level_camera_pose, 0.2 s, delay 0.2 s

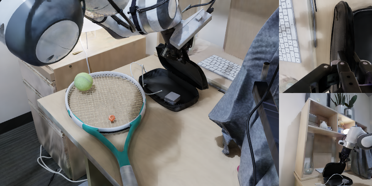R 149 456 886, 39 88 26, -72 47 -52, 12. Camera 604, 0 55 83, 100 0 0
R537614471539588526428547448012

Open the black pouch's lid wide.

R540614472537589527429546448032
